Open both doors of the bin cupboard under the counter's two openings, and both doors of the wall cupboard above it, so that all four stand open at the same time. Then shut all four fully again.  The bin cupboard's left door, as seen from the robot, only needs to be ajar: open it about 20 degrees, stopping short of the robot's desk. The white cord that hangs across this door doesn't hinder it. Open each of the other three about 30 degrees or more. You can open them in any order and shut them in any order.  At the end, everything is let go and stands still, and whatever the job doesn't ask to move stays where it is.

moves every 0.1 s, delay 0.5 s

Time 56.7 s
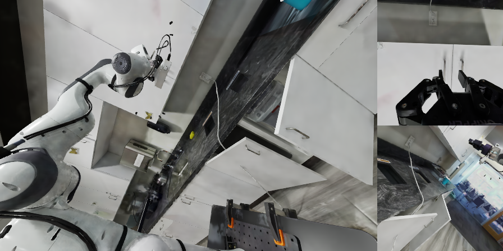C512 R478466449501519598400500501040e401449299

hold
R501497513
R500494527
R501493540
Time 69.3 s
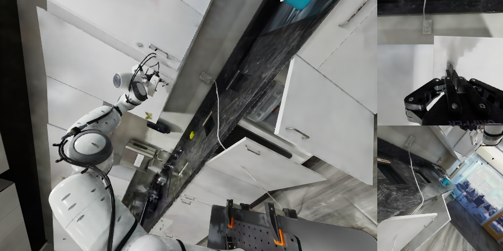C512 R456465485513542590401501514010e403461323

R478496447498503501491
R475495446498503501491
R472495446498502501491
R469495443497503500491
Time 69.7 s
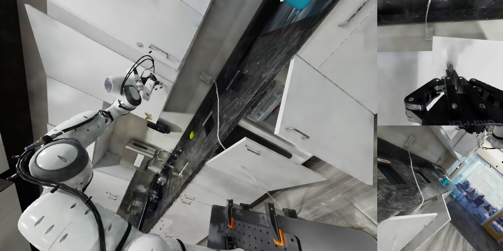C512 R453465472516545588402500517010e399453310

R473495451
R471495453498502500491
R472495457
R473495460499501501491
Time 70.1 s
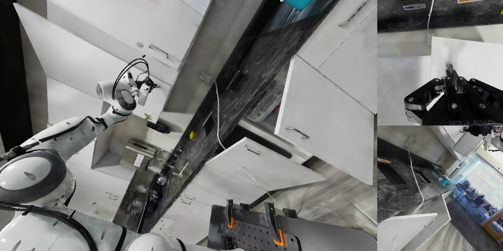C512 R448465460519548586402500521010e395448299

R474495464499501500491
R477495468
R481495473499501500491
R483494476
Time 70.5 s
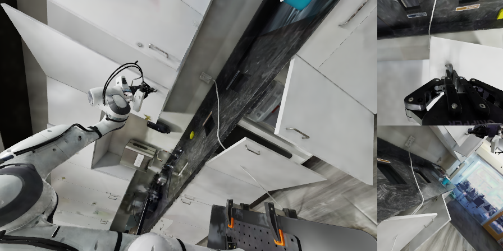C512 R443465450521550584403500524010e392446288

R484494479
R485494480498500499491
R485494481
R486494481
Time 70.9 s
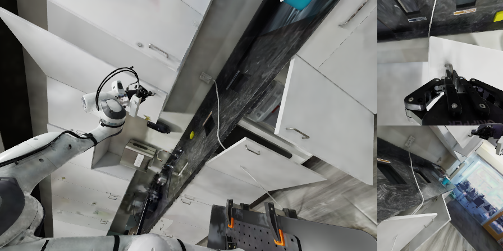C512 R438465443522551583403499526010e389445281

R487494482499500499491
R488494484499500499530
R490494486499500499530
R491494487499500499530
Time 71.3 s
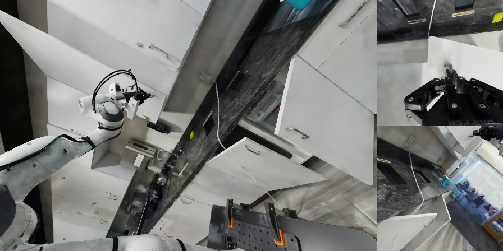C512 R436465440522552583404499527010e388445277

R495499488498501500519
R498504489498501500510
R499506490497501500500
R499506491
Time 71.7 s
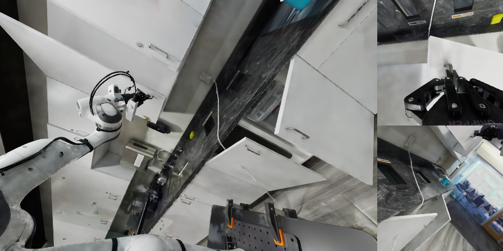C512 R434464438522552583404499527015e387445275

R498504493
R499502495
R499500497
hold
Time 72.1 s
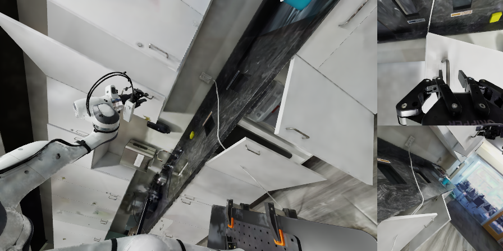C512 R432462437522551583404499527040e386445274

hold
hold
hold
hold
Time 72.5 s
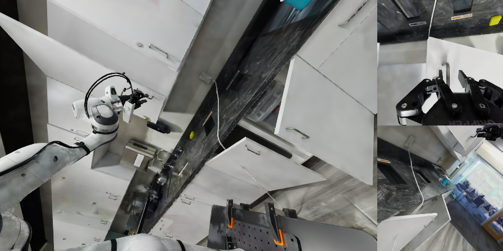C512 R432464435523553582404500527040e385445272

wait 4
R503500506500500500510
R506500510500500500510
R510500514500500500507
R512499518
R514498521501499499500
R514497522
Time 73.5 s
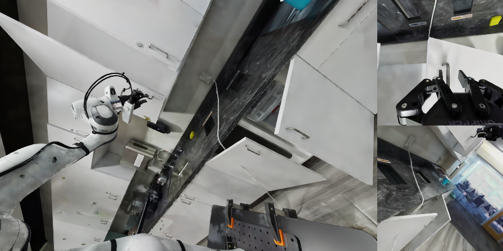C512 R432464434523553582404500527041e385445272

R516496525502498499500
R517495528503497499500
R522495537504496498500
R526495546505495498500
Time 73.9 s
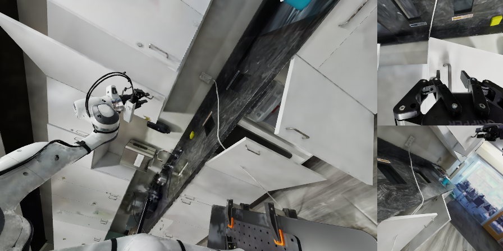C512 R433464436523553581404500528050e385445274

R526495549506495497500
R526496553506494497500
R526496556506494497500
R525495558506494497500
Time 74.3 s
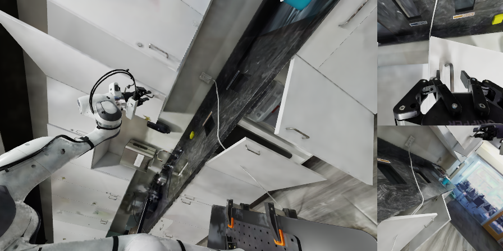C512 R437465440523553581404499528050e387445279

R519494549506495497500
R518494550506496496500
R517493552506496496500
R518493556506495496500
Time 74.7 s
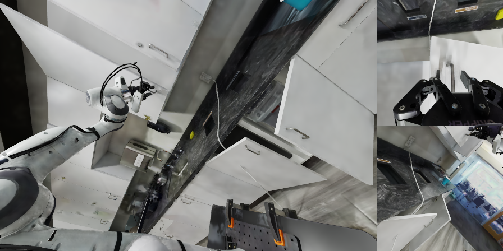C512 R444465450521551584403499525050e392446289

R515493549506496497500
R514494551506495497500
R513495554506495497500
R512494555506495497500
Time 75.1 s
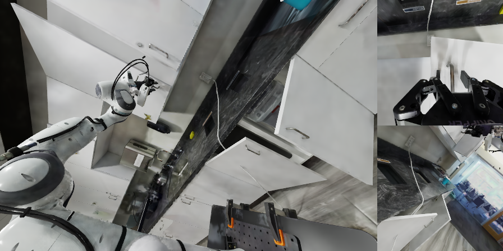C512 R449465462518548586402498521050e396449301

R510495549505495497500
R509496545505495498500
R507496540504495498500
R505495536504495498500
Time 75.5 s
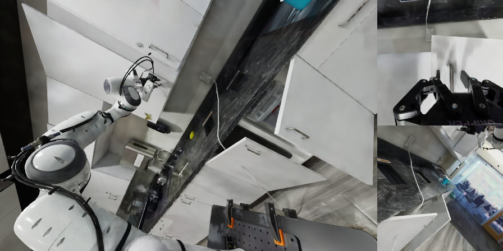C512 R453465473516545588402498519050e400454312

R503495532504496498500
R502496528504496498500
R500496524503496498500
R499497520503496498500
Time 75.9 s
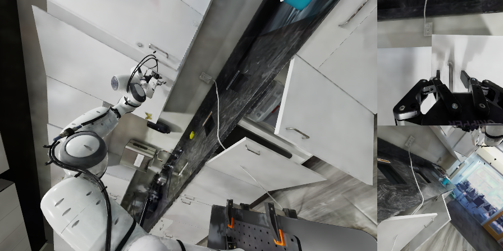C512 R456465484515542590401499517050e404461322

R499497518503496498500
R498498518503496498500
R498498518502496497500
R498499516502497497500
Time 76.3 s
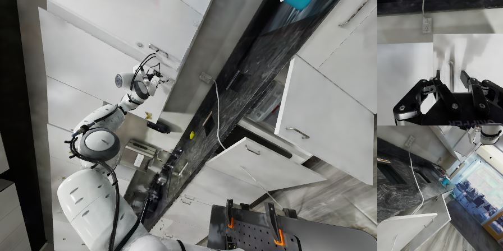C512 R457464491513540591401498515050e406466329

R497499514502497497500
R497499511502497497500
R496499509501497497500
R495499508501497497500
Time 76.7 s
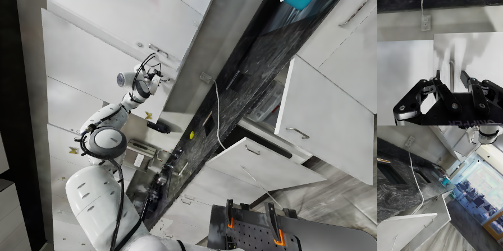C512 R458464494513539591401498514050e407470332

R495500507501497498500
R495500507501498498500
R495501506
R496500504
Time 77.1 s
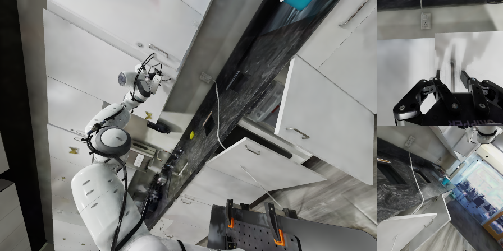C512 R458464496512538592401498514050e408472334

R496501504
R496501504
R496501504
R496501504
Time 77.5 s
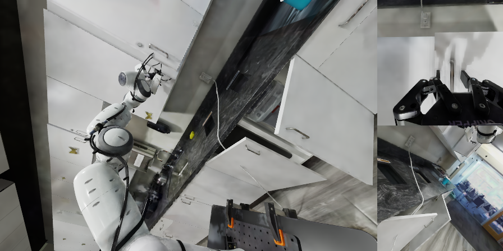C512 R458464497512538592401500512050e408473335

R496501504
R496501504
R496501504
R496501504
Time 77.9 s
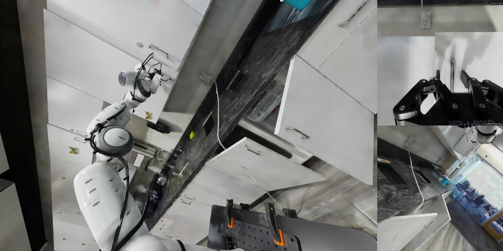C512 R458463497511538592401501512050e408473335

R496501504
R497500489501500501512
R498500474500500501512
R499500464500500501510
R499500450498500500500
R497502440496500500500
R494504433495500500500
R493506442496501500500
R493510440495501500460
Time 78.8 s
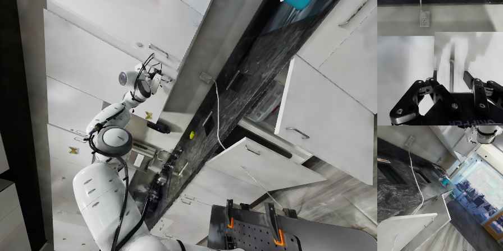C512 R458463496510537592401500511062e408472333

R493513439495501500460
R495514434494501500460
R496513443495501500460
R497513440494501500462
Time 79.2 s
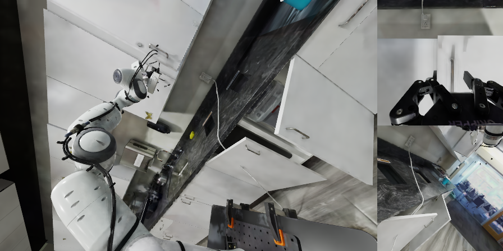C512 R459461485508537592400500509062e407463324

R497515438493500501472
R498516434493499501483
R498515442494499501493
R501515441494499501500
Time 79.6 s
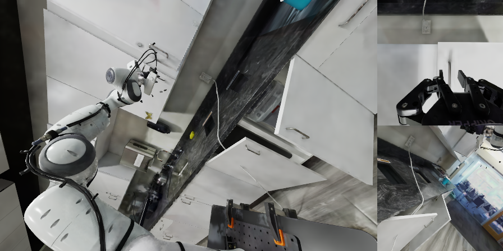C512 R459461474508540591400500509033e403455313

R504517439493499501500
R507519435493499501500
R506517444494500501500
R509517443495500501500
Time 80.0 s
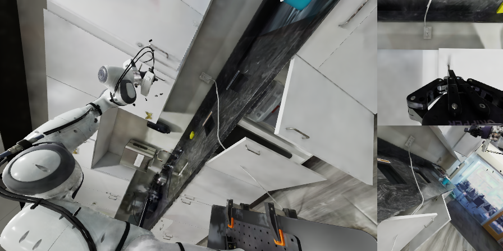C512 R459462462506543590400500507000e400450303

R511518443495499501500
R514520440495498501500
R512518448495499501500
R516518450496499501500
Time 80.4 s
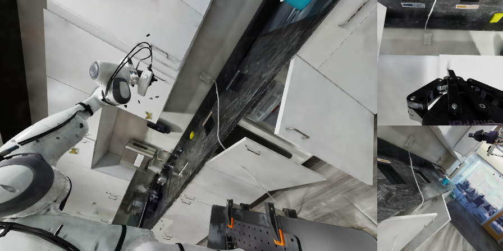C512 R461464450504547588400500504000e397448295

R520519452497498501500
R526522451497497501500
R522519458498498501500
R526519464499498501500
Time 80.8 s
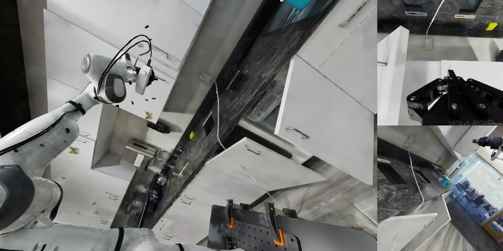C512 R465466438502551586400501501000e395446289

R529519469500498502500
R535521471500497502500
R531520477
R536519488501498502500
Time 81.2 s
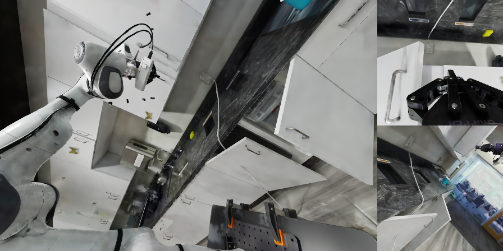C512 R472469428499553585400501498000e395446285

R539517497503498502500
R545518503504497502500
R539516502503498501500
R536515512503499501500
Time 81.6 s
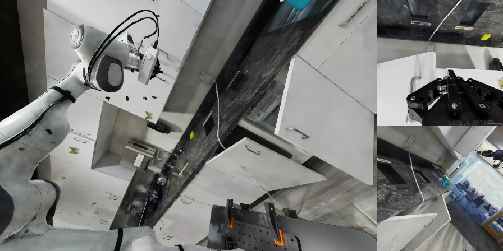C512 R480473421495553585400501494000e397446285

R532512522503499502500
R529511529503499502500
R522511530502500502500
R515510529
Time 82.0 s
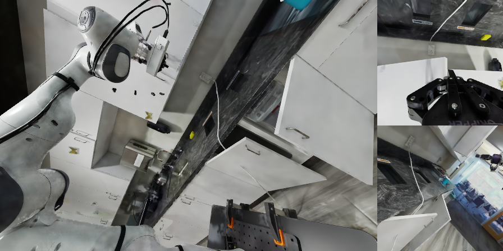C512 R490477421491549586401501489000e403447290

R506507523
R499503518
R495502515501503502500
R492502516501505502500
